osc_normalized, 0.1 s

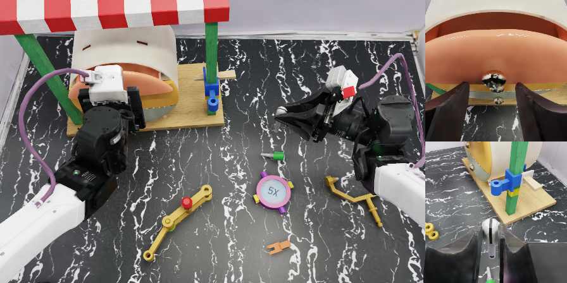R 386 -124 204, 37 93 0, 93 -37 0, 19. L 405 214 206, 97 14 -19, 13 -99 -4, 54. Camera -7 10 853, 44 1 -90, 3 -100 0

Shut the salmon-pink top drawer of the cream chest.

[0.000, 0.000, 0.000, 0.000, 0.000, 0.000, 1.00, 0.012, 0.003, 0.000, -0.003, -0.002, -0.002, -0.20]
